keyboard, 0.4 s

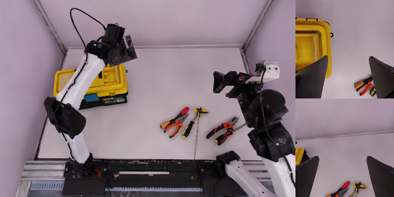R 254 549 402, -10 1 99, 97 21 10, 89. L -121 701 612, 12 72 69, 95 -28 13, 74. Camera 975, -3 87 50, 100 3 0

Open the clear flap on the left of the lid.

L> a68 r10 s12 j8
